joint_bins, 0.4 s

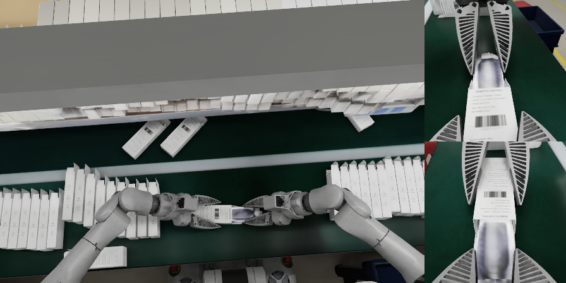R joints -69 -61 -12 -132 12 -28 53, 283 -60 25, 4 68 -73, 100 -7 -1, 45. L joints 56 63 25 -116 -17 9 -58, 290 48 23, -7 -77 -64, -100 9 0, 71. Camera 77 57 1313, 35 -1 -94, -7 -100 -2

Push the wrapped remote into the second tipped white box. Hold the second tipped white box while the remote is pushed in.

132 130 123 127 126 124 127 85 128 128 128 128 128 128 128 146
